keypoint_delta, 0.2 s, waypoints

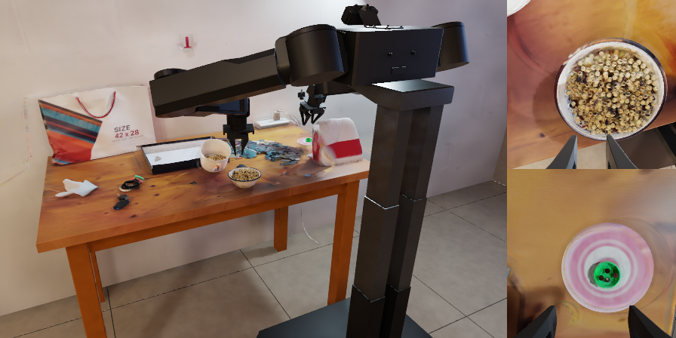R 246 498 1671, -16 96 24, 85 1 52, 47. L -52 473 1233, -1 100 7, 100 0 9, 18. Camera 598, 0 40 92, 100 0 0

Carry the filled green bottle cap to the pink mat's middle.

R504498502498500498506499503 L500500500504500501495500500
